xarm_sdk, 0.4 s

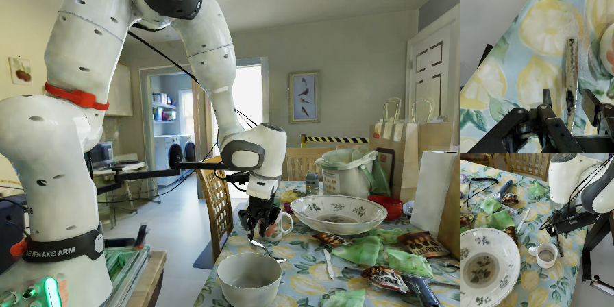R 405 259 52, -12 26 -96, 93 37 -1, 38. Camera 290 -489 380, 6 99 -10, 100 -6 -4
arm.set_servo_cartesian([405.1, 258.6, 51.5, -179.3, -16.8, 111.8])
arm.set_gripper_position(373)

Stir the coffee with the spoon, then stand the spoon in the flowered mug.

arm.set_servo_cartesian([407.6, 265.1, 48.2, -179.6, -17.2, 110.5])
arm.set_gripper_position(379)
